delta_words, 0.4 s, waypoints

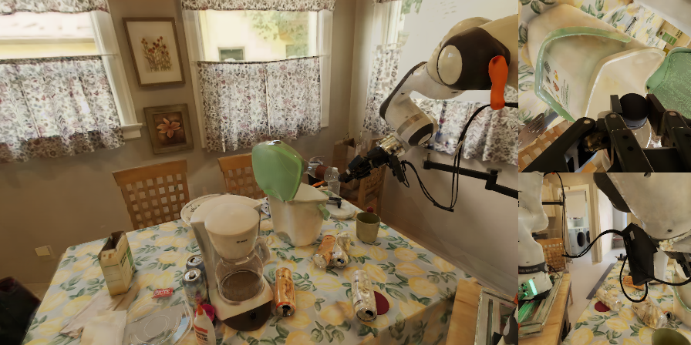R 304 403 895, -83 56 3, -50 -70 -51, 30. Camera 687, -3 37 93, 100 7 0

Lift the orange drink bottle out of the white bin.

R right 66 down 55 away 4 tipaway 26 cw 9 tipleft 16 close 30
